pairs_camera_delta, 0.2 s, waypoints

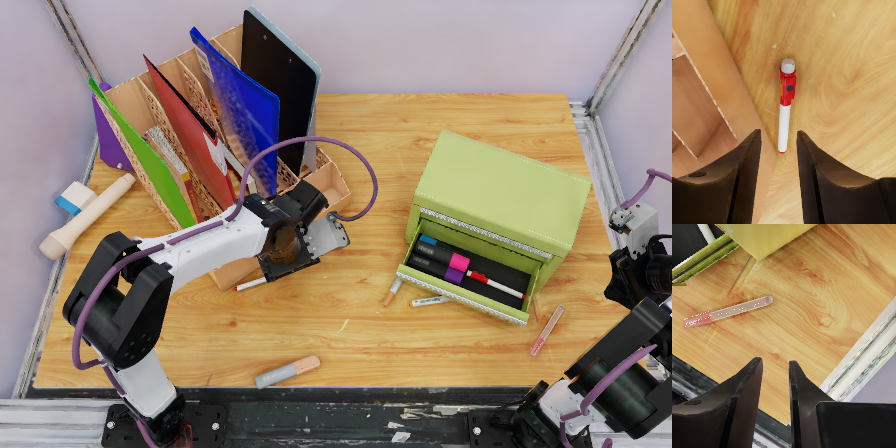R 460 105 894, -34 1 94, 82 -49 30, 21. L -116 81 1014, 6 27 96, 38 88 -27, 26. Camera 972, -1 -51 -86

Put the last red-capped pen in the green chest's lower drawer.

R: position x=+0 y=+0 z=+0 rotation rx=+0.0 ry=-0.1 rz=+0.1 grip=+1 | L: position x=+0 y=+0 z=+0 rotation rx=+0.0 ry=+0.0 rz=+0.1 grip=-1
